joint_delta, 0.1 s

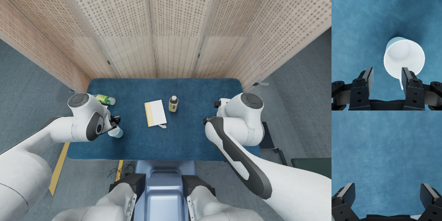R joints 11 -16 -17 -149 -7 133 -39, 419 -292 216, 0 0 -100, -12 -99 0, 80. L joints 6 -13 2 -151 5 137 109, 407 314 186, -3 5 -100, -50 86 5, 36. Camera 239 -21 870, 38 2 -93, 4 -100 0

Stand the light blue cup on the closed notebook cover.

L501531500490503541496499
